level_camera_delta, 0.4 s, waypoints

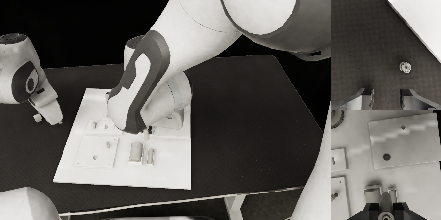R -50 622 517, -2 100 -1, 98 1 -18, 16. L -384 685 629, -1 100 1, 71 1 -70, 30. Camera 726, 0 73 69, 100 0 0

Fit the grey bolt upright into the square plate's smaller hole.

R439501493501502498484 L467493506499520499501
